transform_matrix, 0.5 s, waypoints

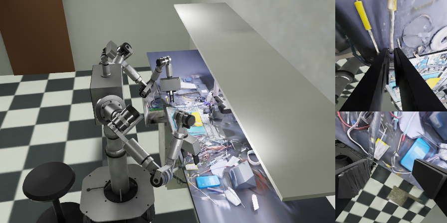R 349 -453 111, 24 3 -97, 58 -80 12, 72. L 357 244 30, 8 -18 -98, 98 -17 11, 8. Camera 68 -1616 1218, 11 82 -56, 99 -14 0
right matrix: 0.775 0.583 0.243 0.349 0.594 -0.803 0.034 -0.453 0.215 0.119 -0.969 0.111; gripper: 0.072
left matrix: 0.187 0.979 0.080 0.357 0.968 -0.170 -0.183 0.244 -0.166 0.112 -0.980 0.030; gripper: 0.008

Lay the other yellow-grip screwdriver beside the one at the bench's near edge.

right matrix: 0.775 0.583 0.242 0.349 0.594 -0.804 0.034 -0.454 0.215 0.118 -0.970 0.111
left matrix: 0.022 0.993 0.118 0.353 0.986 -0.001 -0.170 0.238 -0.168 0.120 -0.978 0.011; gripper: 0.002
